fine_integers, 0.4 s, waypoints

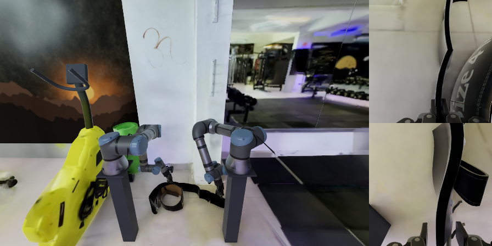R 253 -380 137, -29 -26 -92, 84 -53 -12, 38. L 465 98 91, -10 -46 -88, -100 3 9, 9. Camera -740 -78 1212, 94 2 -34, 2 -100 -2
25349,-38049,13657,26093,14839,-5932,3847,46535,9791,9054,19125,-19170,3721,927

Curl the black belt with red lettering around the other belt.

24999,-38361,11991,26308,14536,-5957,3399,46563,9784,9074,19123,-19162,3736,10
